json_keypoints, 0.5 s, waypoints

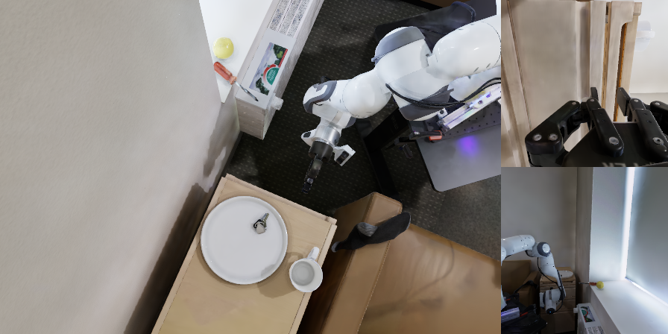R 564 166 127, 63 77 7, -4 -6 100, 32. Camera 797 292 1451, -5 -18 -98, -96 29 0
{"arm": {"points": [488.2, 73.5, 119.2, 564.8, 167.8, 101.4, 562.7, 164.9, 153.6]}}

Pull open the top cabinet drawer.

{"arm": {"points": [525.0, 117.9, 108.9, 601.7, 212.3, 90.9, 599.6, 209.3, 143.3]}}
